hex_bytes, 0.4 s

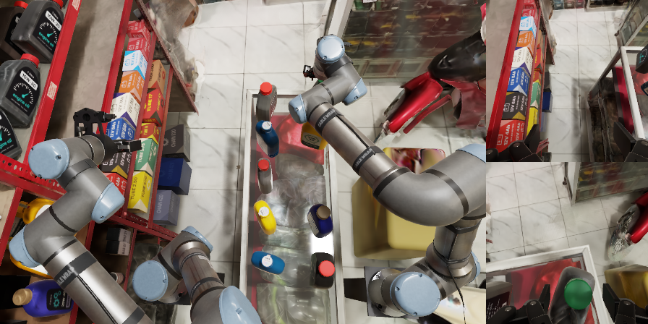R 194 1032 700, 8 94 33, 97 0 -25, 66. L -426 811 370, 3 87 49, 100 -1 -3, 88. Camera 1246, -9 93 35, 100 10 0

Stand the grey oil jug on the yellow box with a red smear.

8037FF831800800800404800800800800800800000
